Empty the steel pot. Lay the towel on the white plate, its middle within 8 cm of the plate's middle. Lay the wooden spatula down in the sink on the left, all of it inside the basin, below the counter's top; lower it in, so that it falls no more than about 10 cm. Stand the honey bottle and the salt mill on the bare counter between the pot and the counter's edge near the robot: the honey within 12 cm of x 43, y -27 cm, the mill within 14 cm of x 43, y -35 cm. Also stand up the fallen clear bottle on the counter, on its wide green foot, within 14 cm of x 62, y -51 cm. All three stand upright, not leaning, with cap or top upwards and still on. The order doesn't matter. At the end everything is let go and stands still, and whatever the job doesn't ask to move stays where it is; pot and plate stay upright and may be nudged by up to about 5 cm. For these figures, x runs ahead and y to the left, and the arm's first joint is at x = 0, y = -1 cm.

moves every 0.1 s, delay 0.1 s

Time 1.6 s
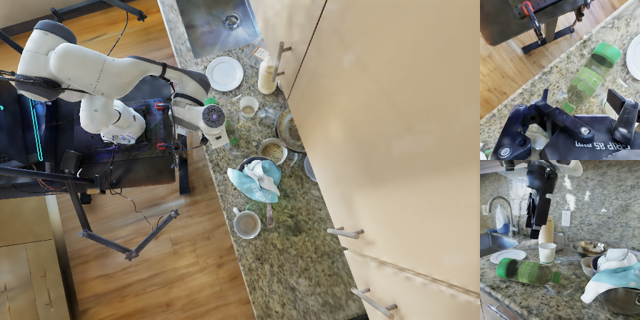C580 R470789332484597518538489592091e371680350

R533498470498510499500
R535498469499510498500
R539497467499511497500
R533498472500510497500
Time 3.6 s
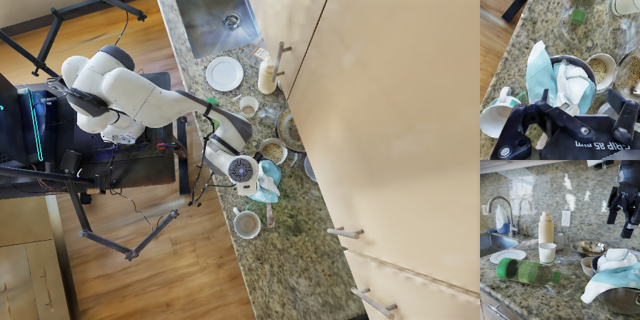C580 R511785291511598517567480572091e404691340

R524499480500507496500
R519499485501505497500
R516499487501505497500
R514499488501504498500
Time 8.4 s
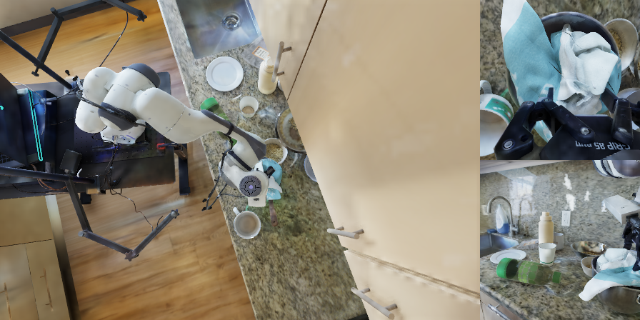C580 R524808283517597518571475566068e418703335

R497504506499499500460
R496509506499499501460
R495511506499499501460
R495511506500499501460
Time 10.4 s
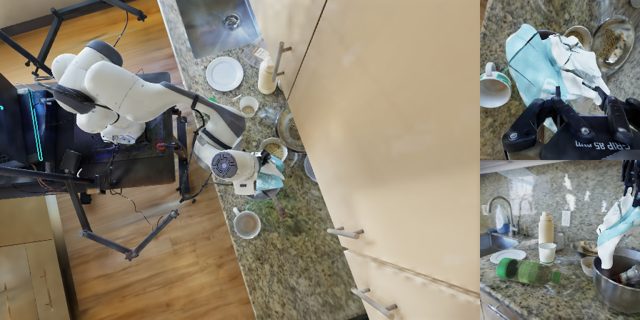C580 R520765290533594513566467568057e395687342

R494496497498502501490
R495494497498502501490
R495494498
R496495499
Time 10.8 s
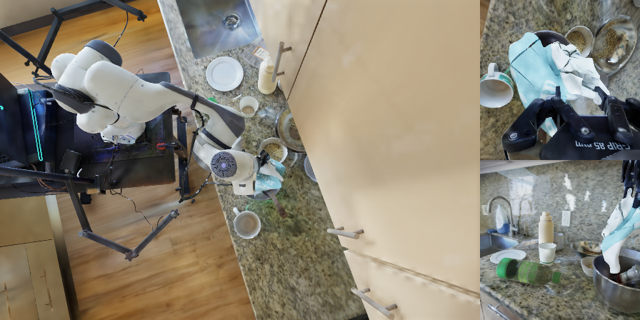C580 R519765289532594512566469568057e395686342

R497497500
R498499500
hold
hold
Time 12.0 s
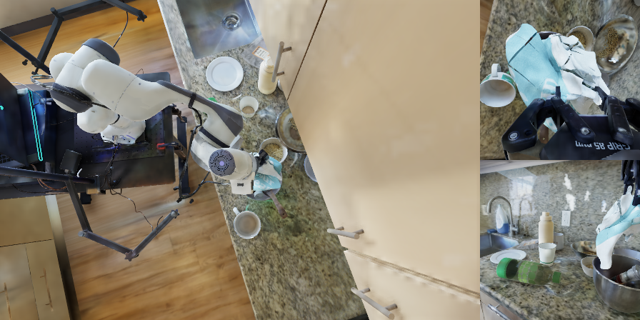C580 R518764289532594511567469567057e394686343

hold
hold
hold
hold
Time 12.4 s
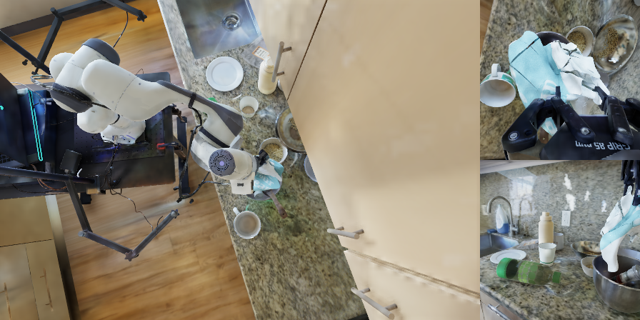C580 R518764289532594511567469567057e394686343

hold
hold
hold
hold
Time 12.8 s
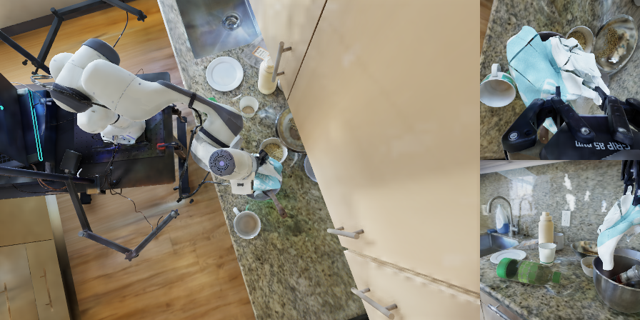C580 R518764289532594511567469567057e394686343

hold
hold
hold
hold
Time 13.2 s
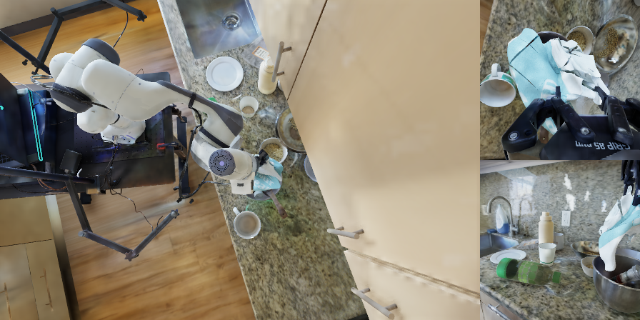C580 R518764289532594511567469567057e394686343

hold
hold
hold
hold
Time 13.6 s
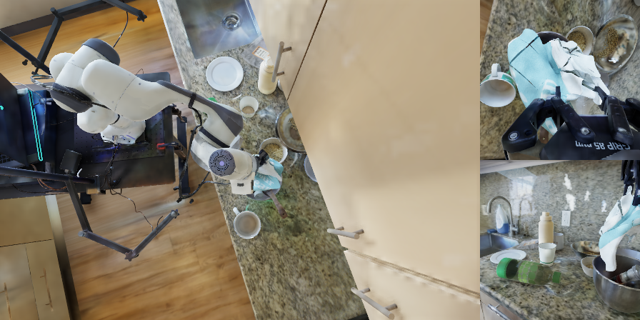C580 R518764289532594511567469567057e394686343

hold
hold
hold
hold
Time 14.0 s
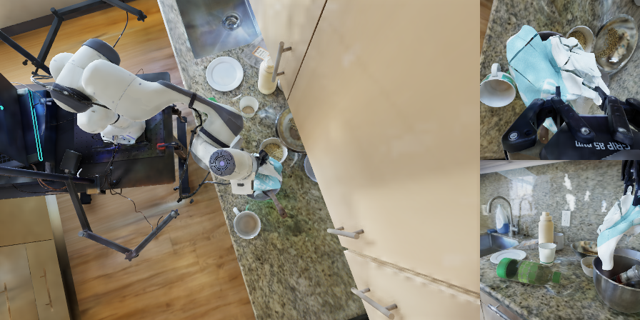C580 R518764289532594511567469567057e394686343

hold
hold
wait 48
R496499513
R493499525
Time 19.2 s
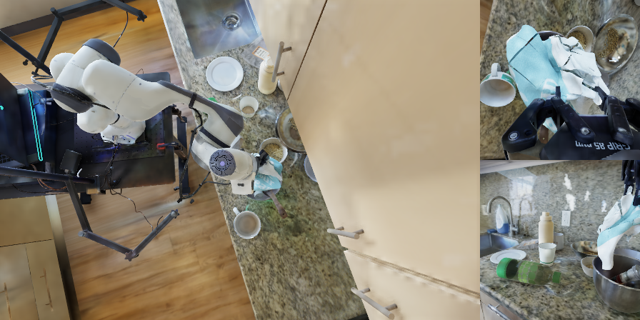C580 R518764289532594511567469567057e393686343

R488499538
R482498547
R478496551498502500490
R481496538497502500490
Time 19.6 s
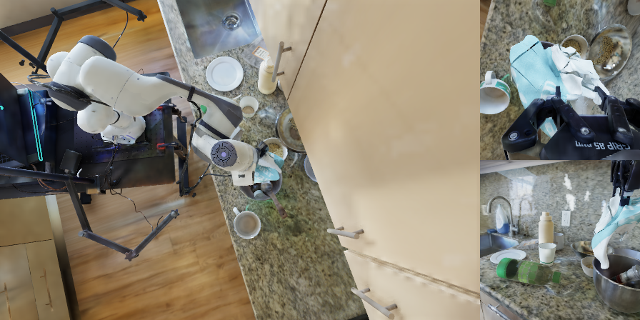C580 R517764301530594513566469568057e390684345

R480497538497502499490
R480498538498503499490
R479499543498503499490
R482499535498503499490
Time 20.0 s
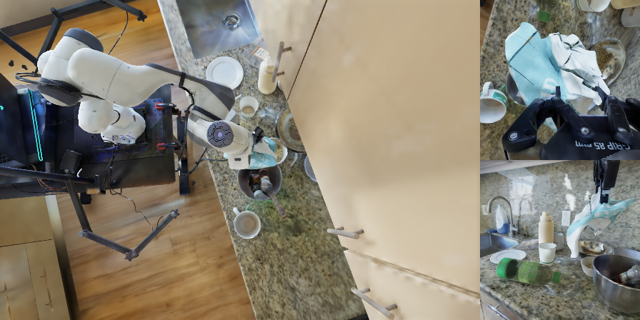C580 R513763312529595513567471569057e383682348

R482499537497503498490
R481499538497503498490
R480499543498503498490
R483499535498502498490
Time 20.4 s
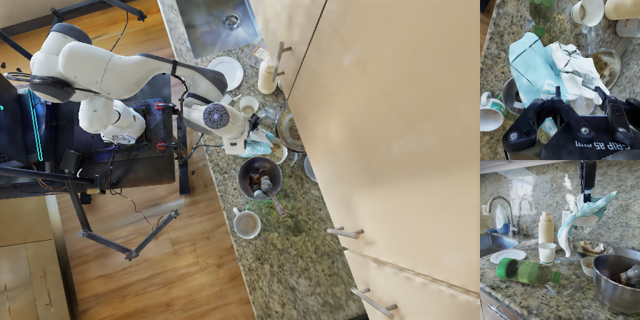C580 R509763324528595512567472569057e377680350

R482498536498502498490
R482499537498502498490
R481499541498503498490
R484499534498503498490
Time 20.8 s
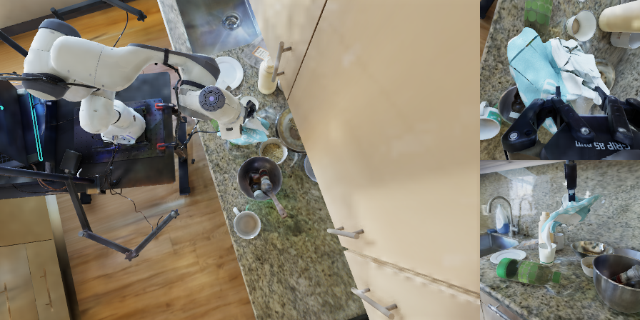C580 R506763336527596512567473569057e372679352

R483498535498503498490
R483498536498502498490
R482499541498502498490
R485499533498502497490
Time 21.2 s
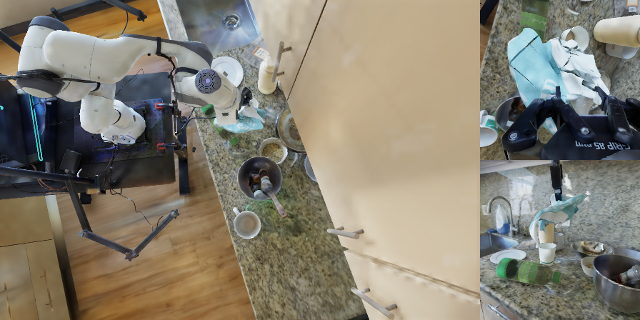C580 R502762347526596512567474569057e367679353

R484499534498503497490
R484499535498503497490
R483499540498503498490
R486499533499502497490
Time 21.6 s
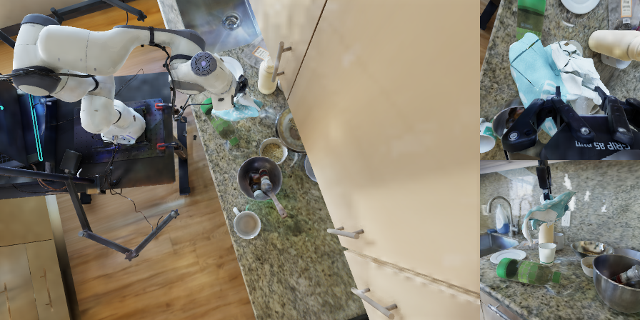C580 R498762359525596511568475569057e363679355

R486500534499502497490
R485501535499502497490
R484502539499503498490
R487501532498502497490
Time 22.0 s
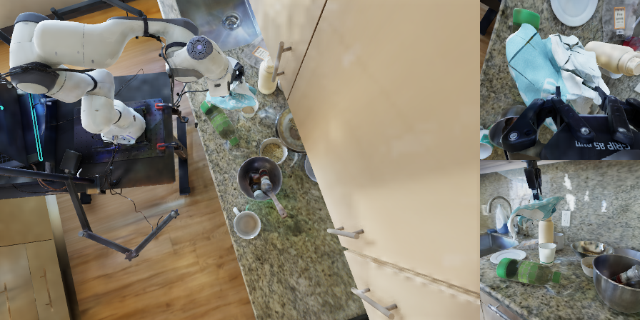C580 R495763371524596511568475569057e361679356

R488502533498502497490
R488504534499502497490
R487505539499503498490
R489505531499503497490
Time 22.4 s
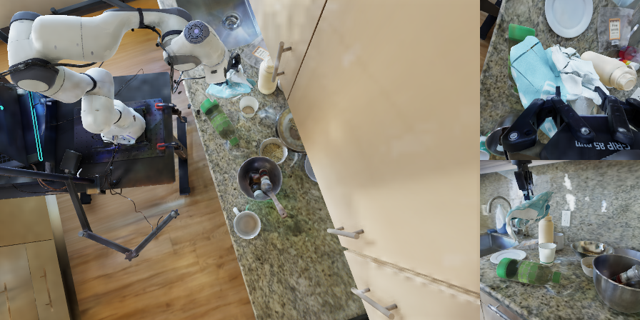C580 R491764382523597510568476569057e359679357

R490506533499502497490
R491508534499502497490
R490509539499502497490
R493508531499502497490
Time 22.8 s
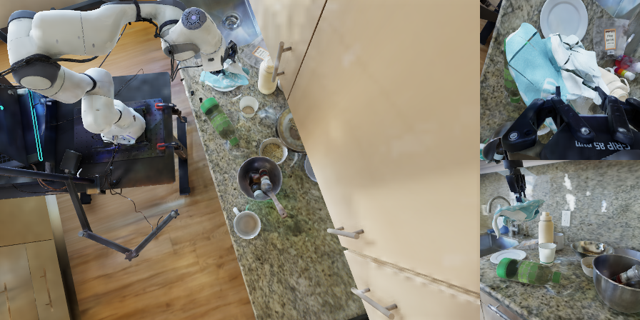C580 R488766393523597510568477569057e359679359

R494511533499502497490
R496515534499502498490
R497518539
R499516532
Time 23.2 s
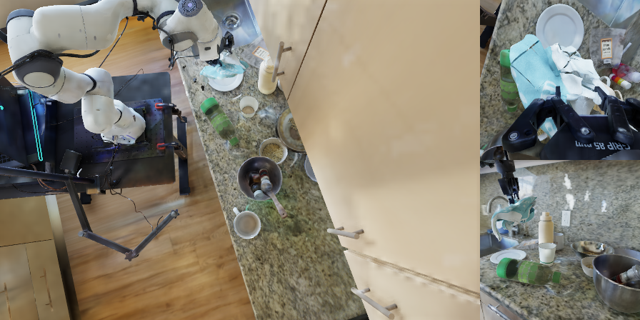C580 R485769404522597508569478570057e360679360

R500519533
R501521534
R501524539500502498490
R502520532
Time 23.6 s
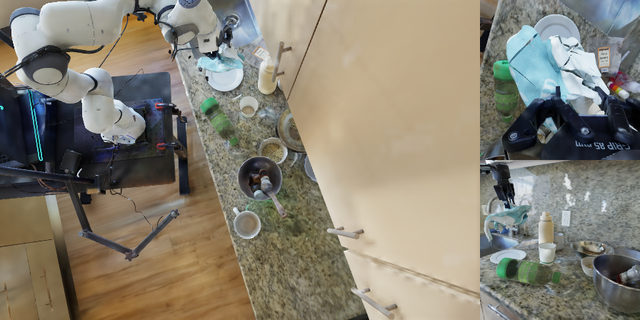C580 R483774414522597508569479570057e364679362

R504526529
R507530526
R507537526
R506531522
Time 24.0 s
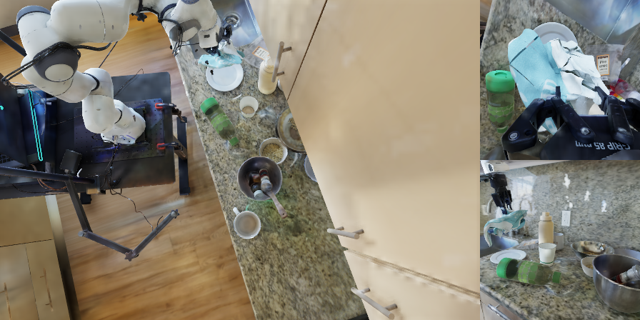C580 R483783421522597507569479569057e370680364

R506536517
R507539513
R507544510
R505537509
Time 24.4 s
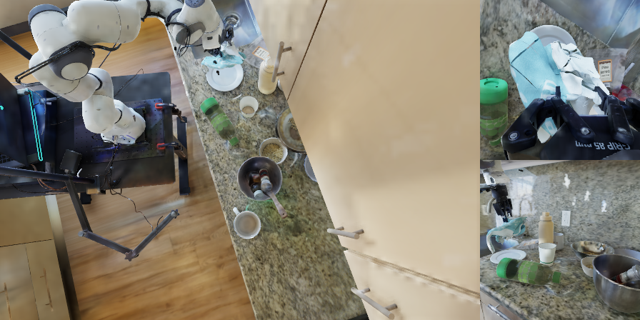C580 R485794425522597507569480569057e378681365

R504538507
R504535506
R504533505
R503528503
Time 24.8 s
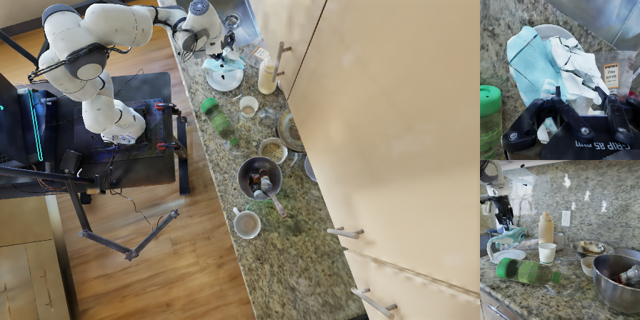C580 R486804426521597507569480569057e386683366

R503524502
R502520502
R501517502
R500513503
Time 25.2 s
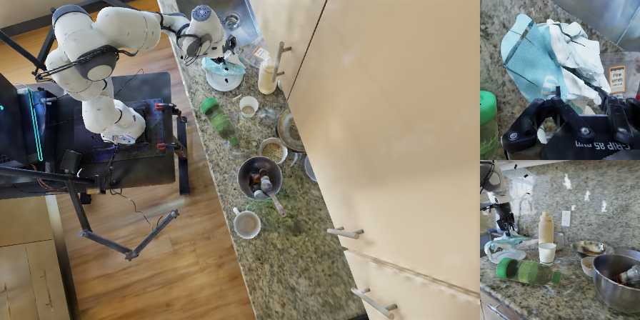C580 R487811426521597507569480569057e391685367

R500512503
R499511503
R499511503
R499511503
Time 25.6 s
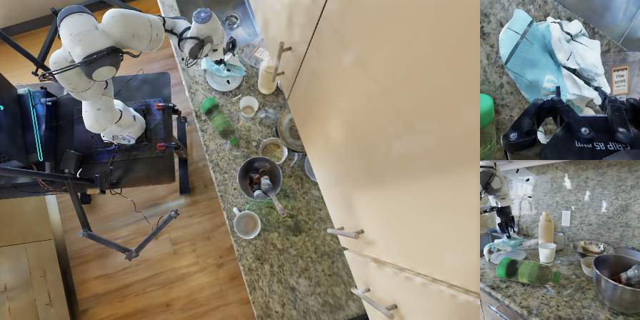C580 R487814426522597507569480569057e393686367

R498510503
R498507503501501499534
R498505503501501499534
R498502503501501498534
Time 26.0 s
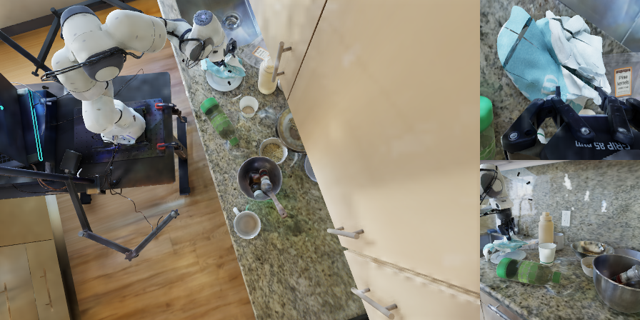C580 R487816426521598507570480569066e395686367

R499501504501501498525
R499501504501501498516
R499501503501501498506
R499501503
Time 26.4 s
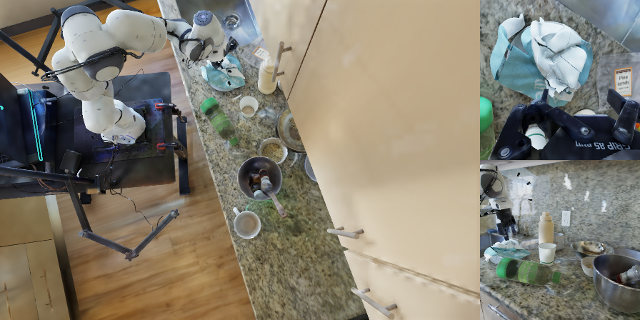C580 R487816426522597507570479569091e395686367

R498502501
R498502500
R499501499
hold
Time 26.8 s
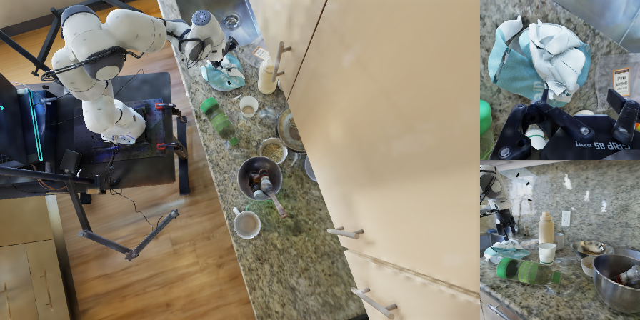C580 R486817427523597508570478568091e395686368

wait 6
R497488499
R494476498
R491457489500501500472
R488441479500501501472
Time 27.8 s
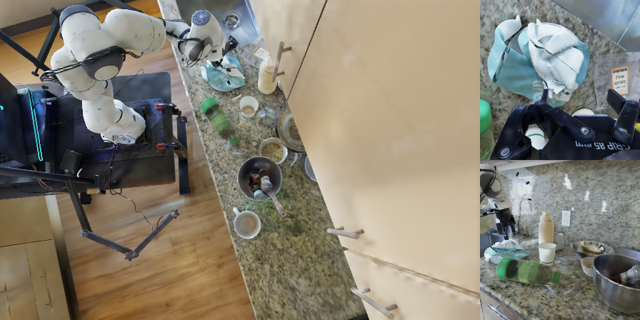C580 R487813427524597509570477567087e391685367

R489446464499502502476
R491456453499503503486
R493470448499504503500
R493484461499503503500
